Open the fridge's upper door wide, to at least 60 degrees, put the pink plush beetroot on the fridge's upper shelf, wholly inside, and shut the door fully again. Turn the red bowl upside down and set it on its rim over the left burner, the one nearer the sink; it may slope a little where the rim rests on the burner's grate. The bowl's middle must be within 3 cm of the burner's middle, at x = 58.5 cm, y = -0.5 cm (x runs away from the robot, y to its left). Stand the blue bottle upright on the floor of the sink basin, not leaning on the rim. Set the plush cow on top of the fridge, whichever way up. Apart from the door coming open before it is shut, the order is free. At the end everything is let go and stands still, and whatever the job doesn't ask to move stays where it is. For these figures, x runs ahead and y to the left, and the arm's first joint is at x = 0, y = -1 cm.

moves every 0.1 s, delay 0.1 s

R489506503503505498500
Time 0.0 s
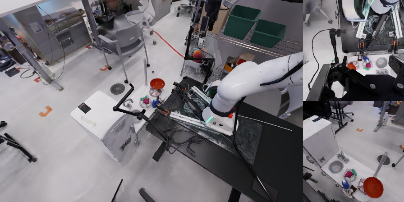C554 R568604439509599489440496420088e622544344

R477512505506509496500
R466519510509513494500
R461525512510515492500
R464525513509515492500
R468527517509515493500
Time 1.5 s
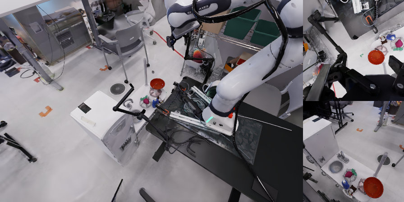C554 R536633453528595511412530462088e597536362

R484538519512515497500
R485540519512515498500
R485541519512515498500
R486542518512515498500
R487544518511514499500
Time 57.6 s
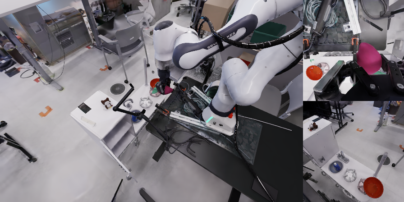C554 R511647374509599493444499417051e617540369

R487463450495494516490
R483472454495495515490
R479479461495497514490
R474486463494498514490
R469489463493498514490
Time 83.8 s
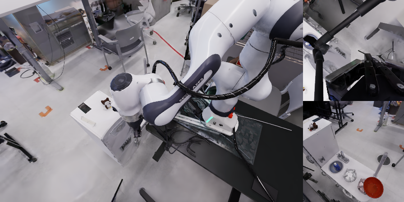C554 R479658321508600496514494401000e575539359

R565448522482501500500e583498574
R559458525487502502500e580505562
R553466527490502503500
R547474524493502503500
R543482526496504501500
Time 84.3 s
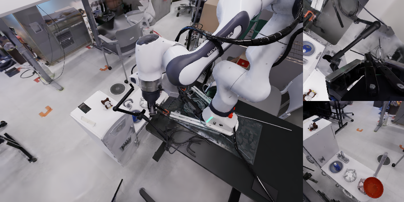C554 R494642334504598479509478403000e599538382

R541488528499506500500
R538492529500507499500
R535497531502508498500
R532500533503509497500
R530503535504510495500
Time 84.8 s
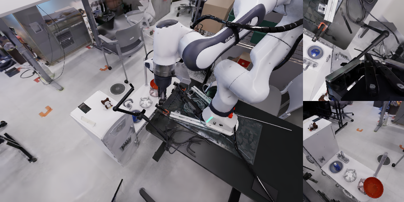C554 R505638348499598479500479402000e617543390

R527507536505510494500
R523510536505510492500
R520512534505509492500e506499487
R515516533505508491500e496494485
R512521533505507491500
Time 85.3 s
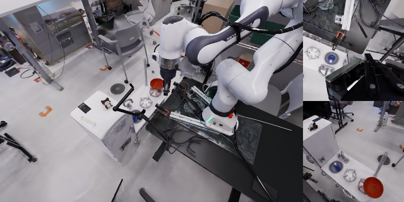C554 R511642365501599486486487402000e625545388

R509523530505507491500
R504529529505506491500
R500532528504506491500
R496535527504505492500
R494537528504504493500
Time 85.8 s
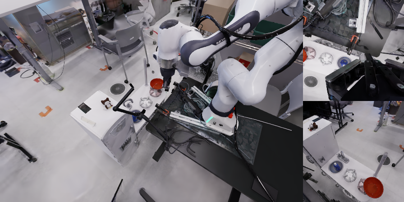C554 R513650378507599493477495403000e621543383

R493538529504503494500
R492539530503503494500
R494528521502502495500
R493528522501501495540
R491528525501500496540
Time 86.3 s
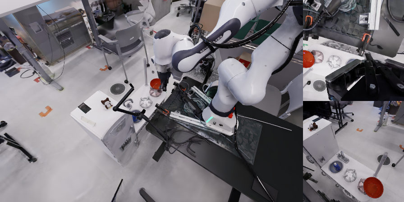C554 R512663389511599497470500404002e608539381

R490532531501499496540
R491527526501499496534
R491529528501499496525
R489531529501499497516
R488534532500499497507
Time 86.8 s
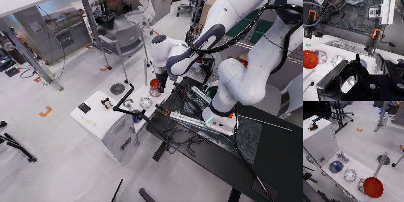C554 R510673398512599499469503405043e595537379

R490529525499499497500
R490530527499499498500
R488531529498499500500
R488534533498500501500
R490528528
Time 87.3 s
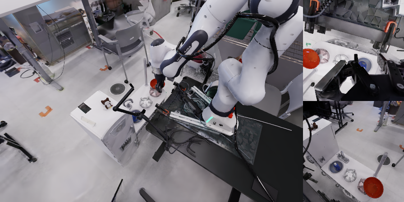C554 R508684409510599497468501405046e579538377

R491529531499499500500
R489530532498499501500
R489533536497499503500
R490527528
R490529527499498501500
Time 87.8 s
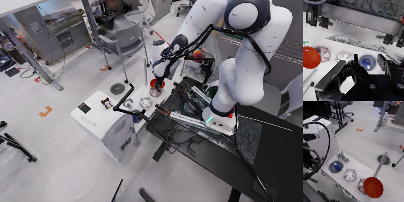C554 R507693420506600495466498406046e565542375

R487531527499498502500
R485535530498498504500
R487531525498498503500
R487534526499498502500
R485536526500498503500
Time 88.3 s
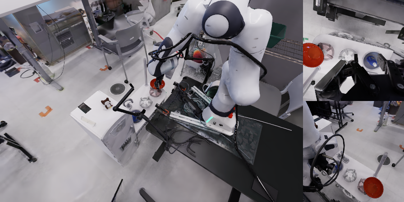C554 R506702431503600495467496406046e552548379

R483540528500498504500
R485535521500498503500
R486537523501497502500
R485539524502497502500
R484542526502497503500e474536530
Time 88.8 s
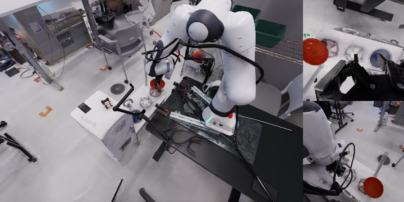C554 R504712441499600498467497405046e543557386

R486537520501497502500e478532526
R487540521503497502500
R487541523504497502500
R486545524506496502500
R488539518504497502500
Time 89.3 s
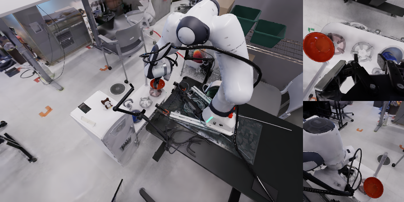C554 R502723452497600504470503405046e537566395

R489542519505496501500
R490544521507496501500
R490547524509496501500
R491539516506497500500
R494540516507497499500
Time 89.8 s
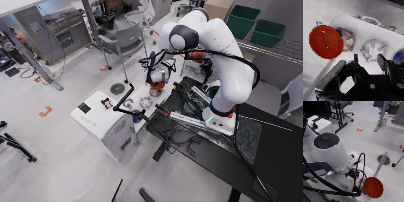C554 R501734461496599514473513405046e532578402

R494538516507497499500
R494537515508497499500
R495536513507497498500
R496529508504497499500
R496526506504497498500
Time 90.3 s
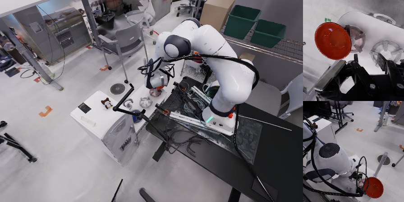C554 R501745469497597525476524406046e528590405

R496522505504498498500
R497521505503498498500
R498520504503498498500
R498519503503498498500
R499518503503498497500
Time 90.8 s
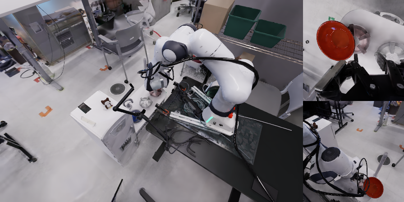C554 R500749472497596529477527407046e526595406

R499518502503498497500
R498516501503498497500
R498514499502499498500
R498512497
R498511497
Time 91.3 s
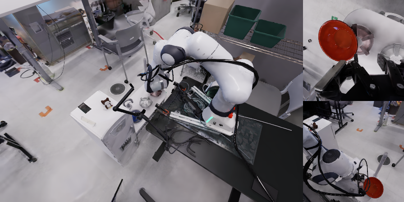C554 R501751474498595532479531407046e524599405

R498510496
R498509496
R499509495
R499507496
R500504498
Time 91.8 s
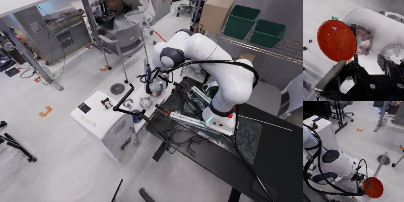C554 R500753473498594533478532408046e523601404

hold
hold
hold
hold
hold
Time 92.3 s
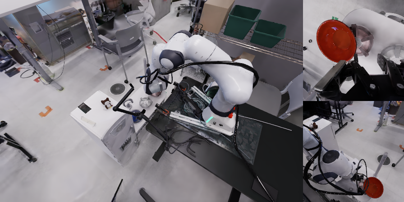C554 R500754473499594533479532408046e522602403

R500499498
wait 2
R500498499
R500498499
R502509509501501499500
R503519520502502497500
R504531529504503495500
R504539533506503494500
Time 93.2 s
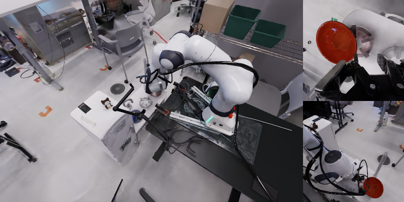C554 R501755475501595531479531407046e522604403

R501538527507503494500
R498538521507503495500
R496535517507502497500
R495531516506502498500
R497526515505502499500
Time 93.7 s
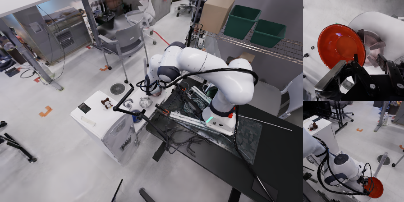C554 R503766482508594534478535409046e519618399

R498522514504502499500
R497519512504502499500
R497516509504502499500
R497515507504502499500
R497515506504501499500
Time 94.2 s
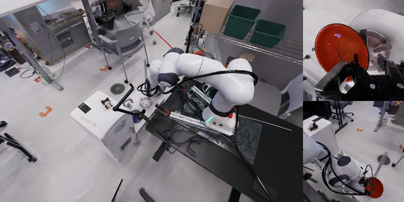C554 R503772485509593535477537410046e519627398

R498515506503501499500
R498513506503501499500
R498510505503501499500
R498508504503501499500
R498506503503501500500e501510497
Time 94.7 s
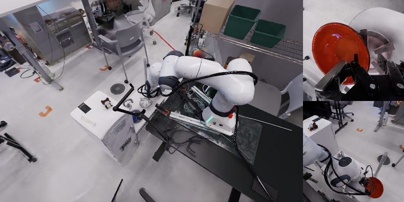C554 R503775486510593535477537410046e519631398

R499505502503501500500e500508497
R499505502503500500500
R499505502503500499500
R499504503503500499500
R500503503503500500500
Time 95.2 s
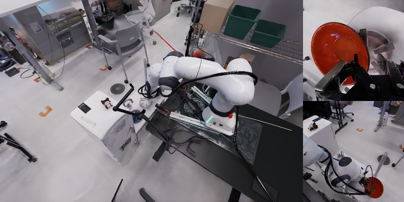C554 R502776486511593536477537410046e519632397

R500502502
hold
R500499502
R499498501
R499498501
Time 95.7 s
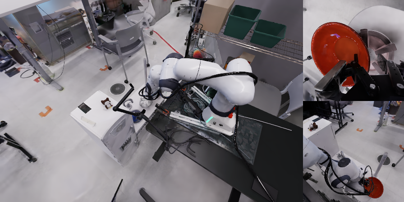C554 R503777487511592538477540411046e519634397

hold
hold
hold
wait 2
R501499499500500500460
R501499499500500500460
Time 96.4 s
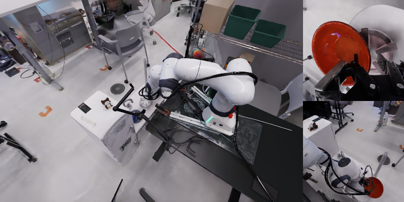C554 R502777487510592538477540411045e519634397

R501499499500500500460
R501499499500500500467
R501499499500500500476
R501499498500500500486
R501499498500500500493
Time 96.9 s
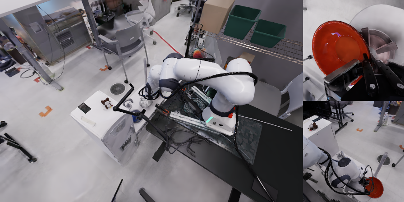C554 R502777487510592539477540411007e519633397

R501499498500500500493
R501499498499500500493
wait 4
R496484498495503499493
R492469499491506498493
R488457495486510498493
R486447493483513499493
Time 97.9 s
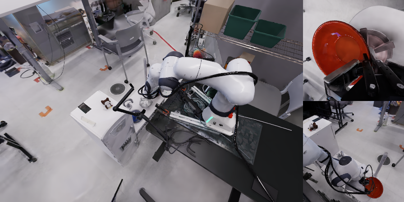C554 R501774487512593534474536410007e519629397

R486446486481515500493
R488449480480516501493
R491454476479516504493
R493458476479516506493e515450520
R494462476479516508493
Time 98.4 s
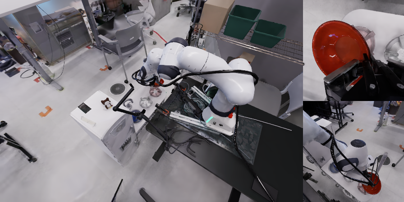C554 R495756482514599509459514410007e519611400

R492465476479515510493
R491467477480515512493
R489469477480515514493
R489472477481514516493
R489474478482513517493
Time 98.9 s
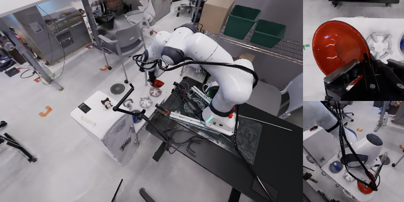C554 R493744474501598483443486419007e527597408

R488477479483513518493
R488479480483513519493
R487482482484513519493
R486484484485513520493
R485487485485514520493
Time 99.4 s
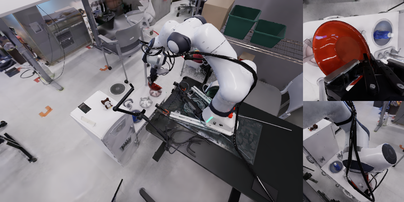C554 R489737466476590464437457435007e535590417

R484490486486514520493
R483494488486514520493
R481496490487515520493e524508525
R480500492488515520493
R479505493488515520493
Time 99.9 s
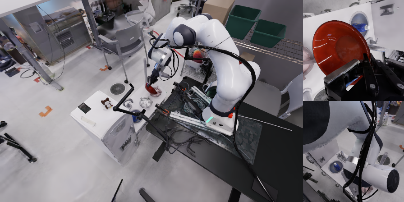C554 R483734459449574456441433455007e544589425

R478511494488515521493
R477517495488514521493
R476522495489514522493
R475525499490513522493
R480523504493510517493
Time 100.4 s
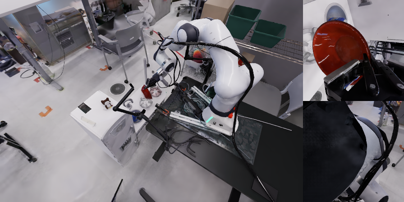C554 R475735453426552457454414476007e551596432

R482523507494509515493
R484521508495508513493
R485519508495507512493
R487519508496506510493
R490517509497505508493
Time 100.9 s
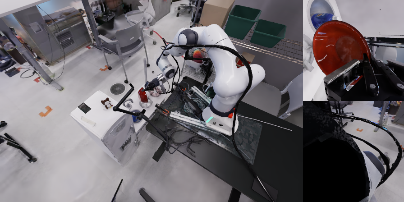C554 R470739450416536459467407486007e554607437

R492517509497505508493
R493517509497505508493
R493518508497505508493
R494518508497505508493
R496516509497505506493
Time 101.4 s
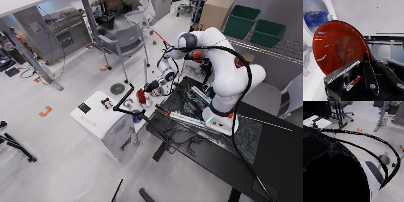C554 R467742449413528460473404490007e555613438

R498515510498504505493
R499512510499504503493
R499511510500503503493
R499510510500503502493
R499510509499503502493
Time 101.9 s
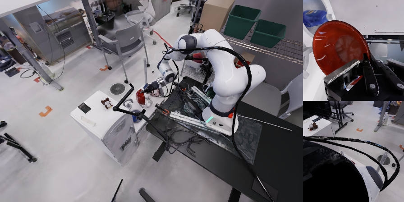C554 R467743449411525461476403492007e556617439

R501510507499503502493
R502509504
R502506503
R501502502
hold
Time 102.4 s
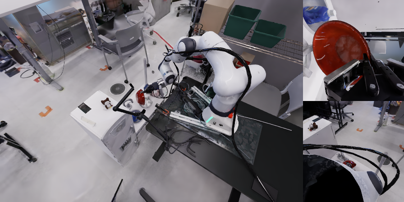C554 R467746451410523464478403493007e556620439

R499497500
R500498499
R500498498
R500498498
R500498498
R500498498
R500498498
R501498498
R501498498
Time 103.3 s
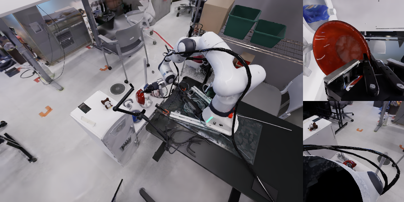C554 R466746452410523464478403493007e556621439

R501499499
R502499499
R502500499
R502500499
hold
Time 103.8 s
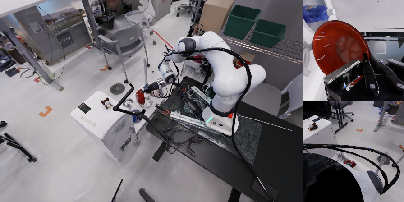C554 R466745451410523463478403493007e556620439

hold
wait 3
R497508500499502502493
R495515499498503505493
R494523498498504509493
R493529499497504512493
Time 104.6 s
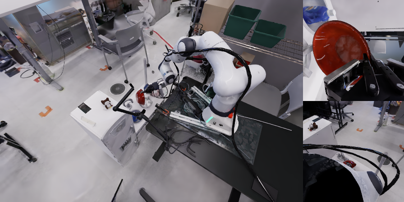C554 R467746451409522464478403494007e556621439

R493530501498504513493
R495530504499503513493
R503529505501501506493
R508529504503499500493
R513530503505497494514
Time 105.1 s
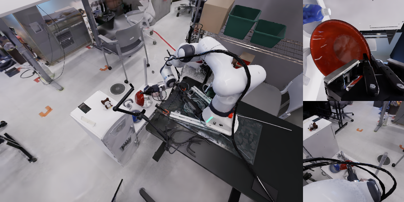C554 R466748451407509465490401500007e558631439

R518531504507496490500
R522533505507495487500
R522529503507494486495e490495496
R520527500506493485500e488493495
R521530496506493483500
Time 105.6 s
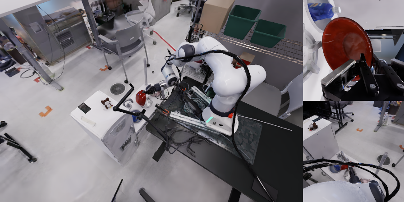C554 R471751456409518464482402495013e558629439

R521535491506493482510
R524538493506493482509
R528541493506494481517
R525539491505494483509
R500500500500500500507
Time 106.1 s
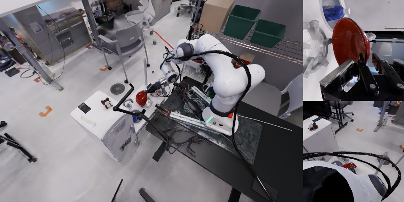C554 R474754457413530462472405489028e555625438

R500500500500500500500
R495492503499501503500
R499496503
hold
hold
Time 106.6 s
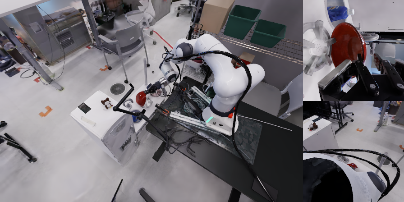C554 R475755457414533461469406488032e554624438

hold
hold
R505505499500501499540
R509508499501500496540
R510512499502500494500
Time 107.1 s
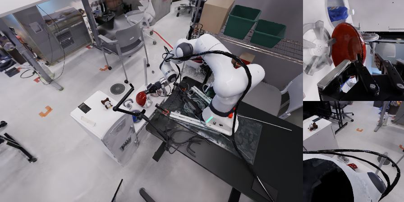C554 R475755457414533461469406488039e554624438

R510515499503499492493
R509516499503499491490
R507515498503498491482
R505513497503498491492
R504512497503498492509
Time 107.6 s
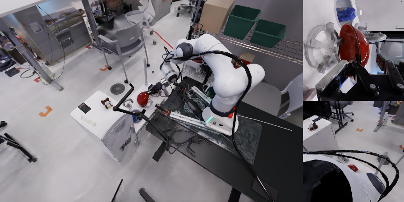C554 R479759458416540463462408487042e554624437

R504512497503498492509
R504512498503498492509
R504511498502498493500
R502508498502498494500
R501506498502498496500
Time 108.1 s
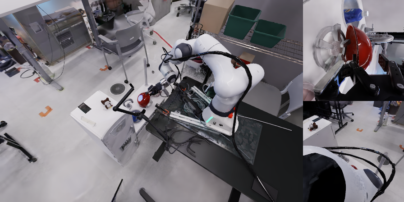C554 R480763457419546463456411485051e552624436

R501504499502499497500
R501504499501499497500
R501504499501499497500
R501503499501499497500
R501503499
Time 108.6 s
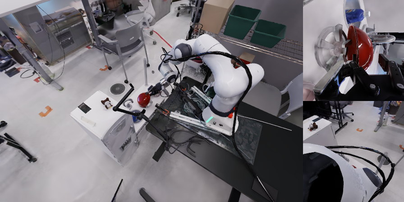C554 R480763457420547463455412484051e551624436

hold
hold
hold
hold
hold
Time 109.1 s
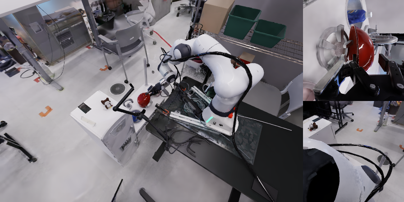C554 R480764457421549463454413483051e550623435

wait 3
R502507500502499497500
R504514499503498493500
R504521498504498491522
R503526496504498490522
R500529495504498491528
R499533496503499493518
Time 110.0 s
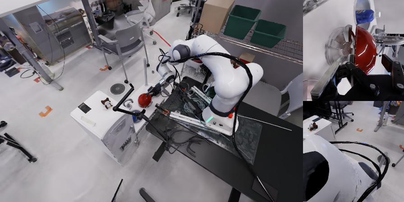C554 R482768457426557464446418479068e548623434

R500532499503499494514
R502531503503499495505
R507520508503498494506
R511510511503498494500
R513499512504497493500
